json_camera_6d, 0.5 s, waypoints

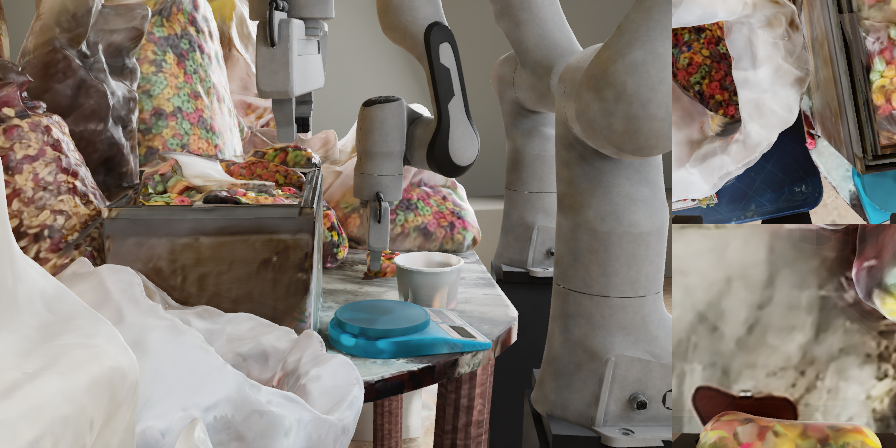R 69 61 1444, -4 98 20, 0 -20 98, 68. L -43 -103 849, 2 98 21, 13 -22 97, 78. Camera 386, 0 -98 -21
{"right": {"position": [0.069, 0.061, 1.444], "rotation": [-0.999, -0.043, -0.009, -0.001, -0.202, 0.979], "gripper": 0.068}, "left": {"position": [-0.043, -0.103, 0.849], "rotation": [-0.991, -0.008, 0.136, 0.135, -0.215, 0.967], "gripper": 0.078}}

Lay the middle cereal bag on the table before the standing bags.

{"right": {"position": [0.067, 0.066, 1.444], "rotation": [-0.999, -0.035, -0.013, -0.006, -0.207, 0.978], "gripper": 0.065}, "left": {"position": [-0.043, -0.103, 0.849], "rotation": [-0.991, -0.008, 0.136, 0.135, -0.215, 0.967], "gripper": 0.078}}
